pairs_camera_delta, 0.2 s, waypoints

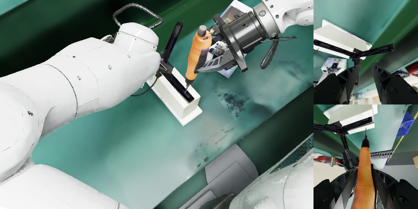R 91 -101 663, -80 46 38, 33 87 -36, 35. L -28 -119 774, 6 -12 99, -93 -36 2, 37. Camera 860, 0 -39 -92

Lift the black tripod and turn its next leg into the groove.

R: position x=+28 y=-56 z=+27 rotation rx=+0.7 ry=+4.2 rz=+7.9 grip=-35 | L: position x=+0 y=+0 z=+0 rotation rx=+0.0 ry=+0.0 rz=-0.1 grip=+1
